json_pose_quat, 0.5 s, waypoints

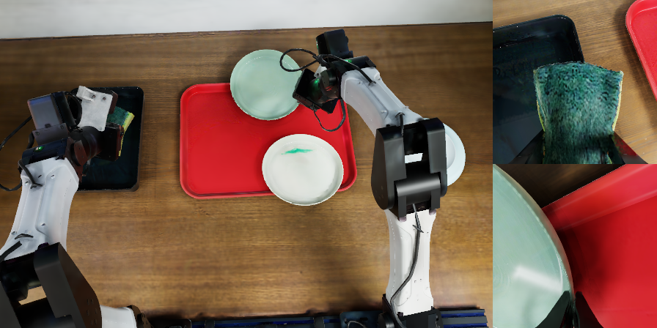R 528 -116 31, 30 30 -90, -35 -85 -40, 3. L 408 303 138, 61 -16 -78, -25 -97 0, 35. Camera 24 33 901, 36 -1 -93, -4 -100 -1
{"right": {"position": [0.528, -0.116, 0.031], "rotation": [0.184, -0.954, 0.204, -0.120], "gripper": 0.003}, "left": {"position": [0.408, 0.303, 0.138], "rotation": [0.044, 0.935, -0.119, 0.330], "gripper": 0.035}}

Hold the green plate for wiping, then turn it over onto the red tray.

{"right": {"gripper": 0.000}, "left": {"position": [0.394, 0.304, 0.133], "rotation": [0.056, 0.933, -0.137, 0.328], "gripper": 0.029}}
